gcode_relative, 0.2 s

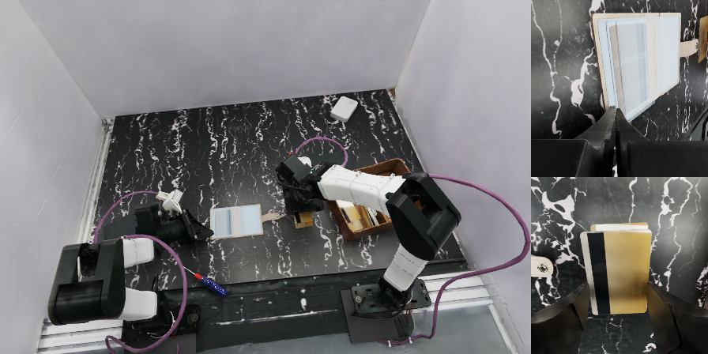R 267 -106 45, 36 2 -93, 8 -100 1, 54. L 241 180 17, 49 -68 -54, -9 -66 75, 0. Camera -143 26 891, 54 -4 -84, -10 -99 -2

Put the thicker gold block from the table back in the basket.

T1 G91 G1 X-0.2 Y-0.5 Z-0.3 A0.0 B0.0 C0.0 S51.3
